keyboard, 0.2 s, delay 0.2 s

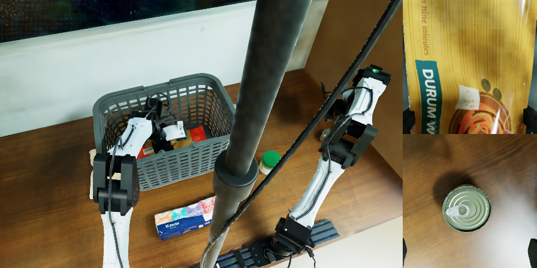R 536 749 622, 9 98 17, 98 -6 -19, 104. L -134 832 566, 24 94 25, 31 17 -94, 72. Camera 886, 0 80 60, 100 0 0

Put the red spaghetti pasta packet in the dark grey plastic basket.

L> w1 x11
